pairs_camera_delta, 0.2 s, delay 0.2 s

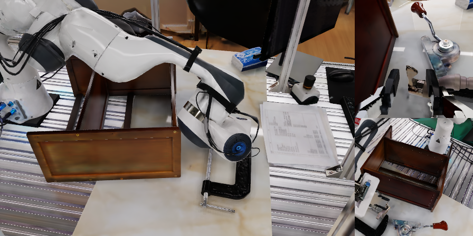R 90 -6 1035, -15 -23 96, 98 7 17, 39. Camera 782, 0 -74 -67

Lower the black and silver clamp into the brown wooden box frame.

position x=+1 y=-7 z=-10 rotation rx=-0.4 ry=-0.2 rz=-0.5 grip=+1
